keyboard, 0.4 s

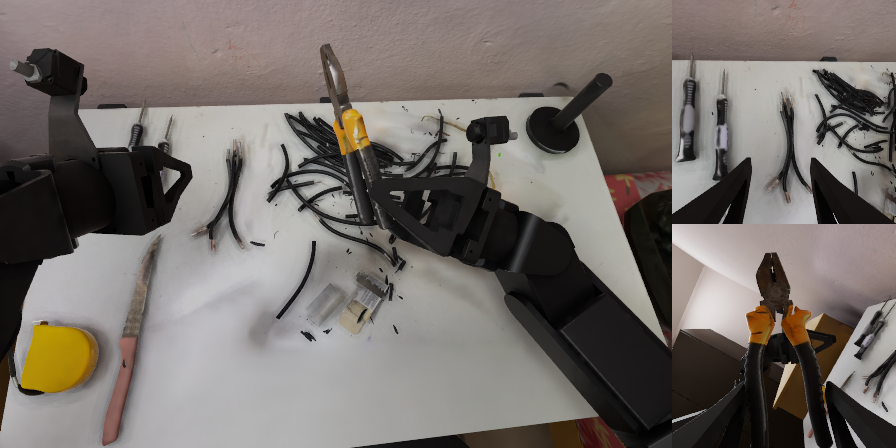R 63 308 149, -95 -24 20, -13 88 45, 59. L -140 361 184, 34 71 61, 93 -34 -13, 45. Camera 459, 9 93 35, 100 -10 0

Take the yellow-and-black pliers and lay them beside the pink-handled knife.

R> x40 L> d33 r29 s13 i9 e4 l22 z16
